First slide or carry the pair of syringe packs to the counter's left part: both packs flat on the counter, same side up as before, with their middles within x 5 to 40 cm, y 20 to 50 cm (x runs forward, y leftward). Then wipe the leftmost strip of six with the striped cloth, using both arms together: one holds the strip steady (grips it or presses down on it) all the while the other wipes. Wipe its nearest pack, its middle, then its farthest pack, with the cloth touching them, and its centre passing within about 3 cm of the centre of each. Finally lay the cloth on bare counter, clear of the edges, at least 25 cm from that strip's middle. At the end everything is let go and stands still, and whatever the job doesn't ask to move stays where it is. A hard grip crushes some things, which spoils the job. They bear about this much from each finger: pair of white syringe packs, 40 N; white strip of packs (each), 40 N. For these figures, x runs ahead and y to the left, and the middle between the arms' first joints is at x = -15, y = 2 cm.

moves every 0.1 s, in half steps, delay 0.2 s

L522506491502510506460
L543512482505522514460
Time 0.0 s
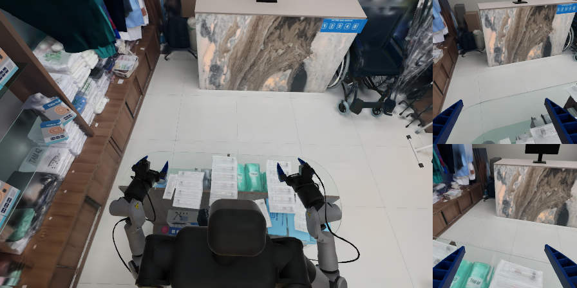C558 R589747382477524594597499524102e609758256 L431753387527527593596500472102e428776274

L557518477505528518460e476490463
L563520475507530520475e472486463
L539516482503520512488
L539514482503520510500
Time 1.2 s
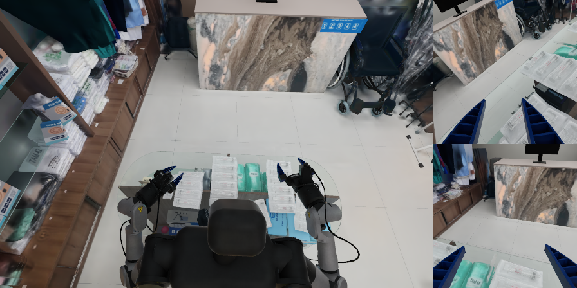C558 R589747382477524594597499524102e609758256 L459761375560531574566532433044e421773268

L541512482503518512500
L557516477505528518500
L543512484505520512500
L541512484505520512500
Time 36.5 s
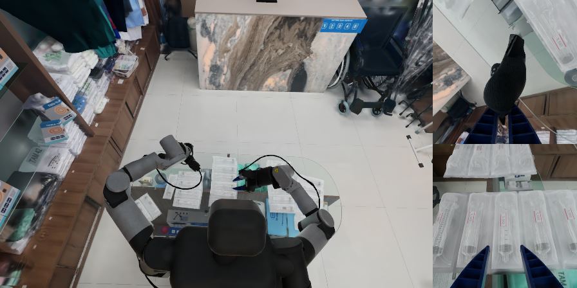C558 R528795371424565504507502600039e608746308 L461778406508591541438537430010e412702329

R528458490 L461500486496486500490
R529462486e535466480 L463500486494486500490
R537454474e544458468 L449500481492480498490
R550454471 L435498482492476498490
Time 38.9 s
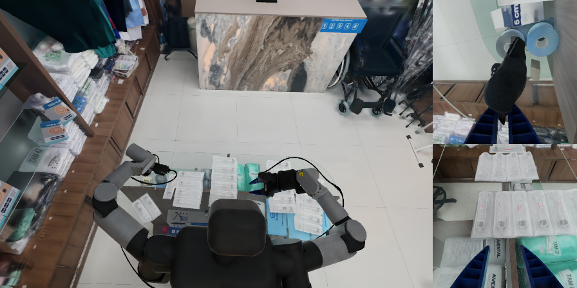C558 R545777359424564506508500600039e624729295 L411799396491597524477521405010e401709320

L496508504
L500504504
L502500504
L504498504
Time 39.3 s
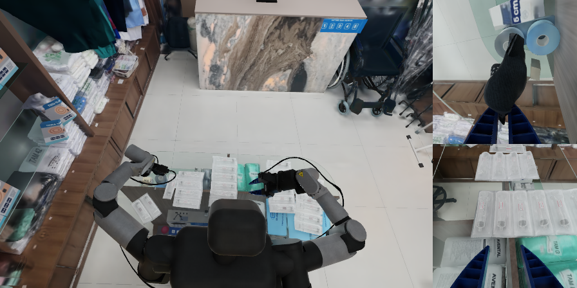C558 R545777359424564505507500600039e624729295 L410801396491597524477521405010e401710320

L504498504
L504498504
L504498504
L504498504
L502498502
hold
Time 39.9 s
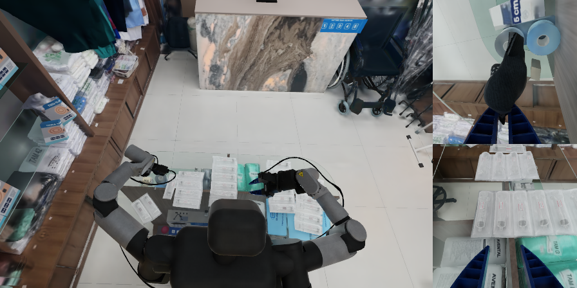C558 R545777359424564506507500600039e624729295 L410801397491597524477522405010e401710320

hold
L502498502500500500540
L502498502500500500540
L500500502500500500537
L500500500500500500517
L500500500500500500505
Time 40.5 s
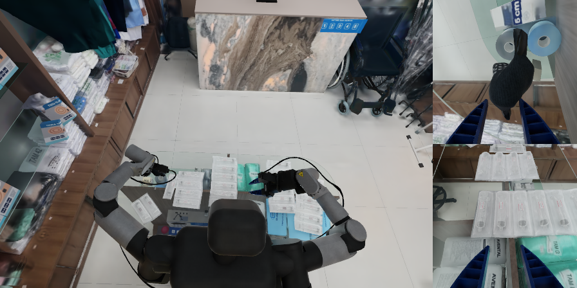C558 R545777359424564506507500600039e624729295 L410801397492597524477522405051e401710320

hold
hold
hold
L500476500
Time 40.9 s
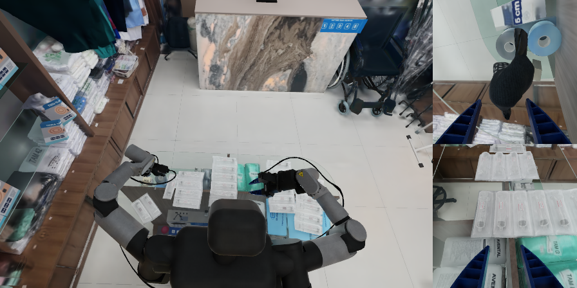C558 R545777359424564506507500600039e624729295 L410801397492597524477522405055e401709320

L500452500
L500418498
L500398494
L499392476
L500398458
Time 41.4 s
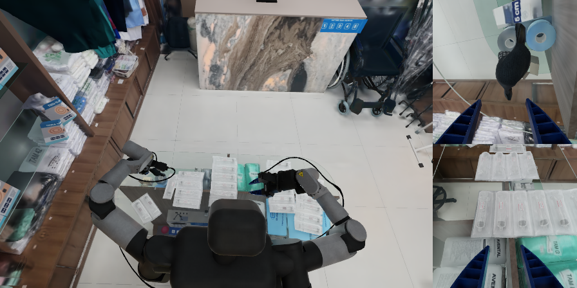C558 R545777359424564506507500600039e624729295 L410786396491597523478521405055e399703317

L500426458
L500448466
L501476480
L500490496
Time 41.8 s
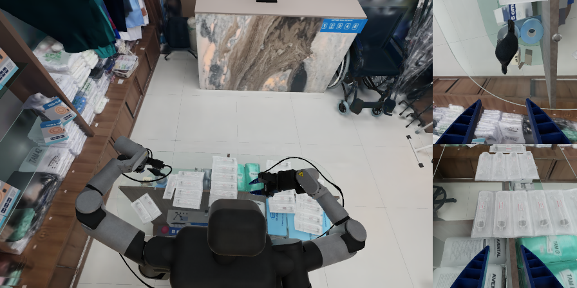C558 R545777359424564506507500600039e624729295 L410771388492597524477522405055e396696310

hold
hold
hold
hold
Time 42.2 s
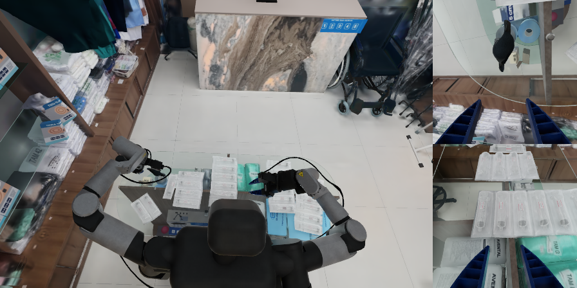C558 R545777359424564506507500600039e624729295 L410770387492597524477522405055e395695309

hold
hold
hold
hold
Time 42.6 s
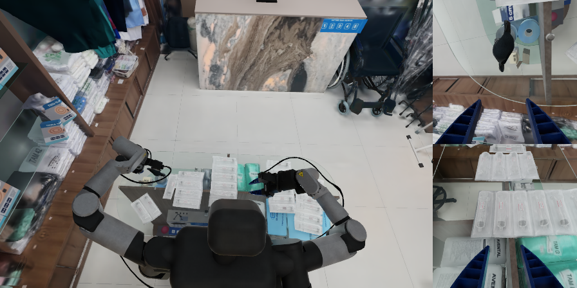C558 R545777359424564506507500600039e624729295 L410770387492597524477522405055e395695309

hold
hold
hold
hold
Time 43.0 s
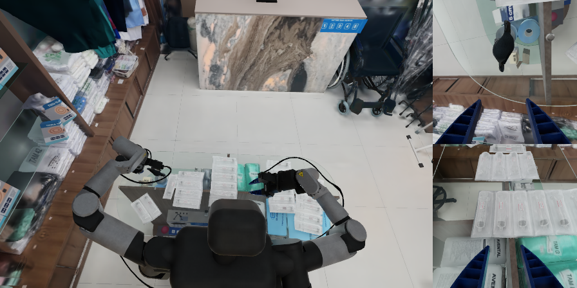C558 R545777359424564506507500600039e624729295 L410770387492597524477522405055e395695309

done
